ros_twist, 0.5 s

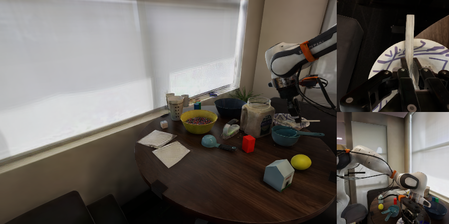R 384 -254 39, -42 -5 -90, -9 100 -1, 14. Camera 299 616 407, 68 -62 -39, -70 -71 -8

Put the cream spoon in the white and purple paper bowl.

twist: {linear: {x: 0.000, y: -0.001, z: 0.000}, angular: {x: 0.00, y: 0.00, z: 0.00}}
gripper: {position: 0.000}
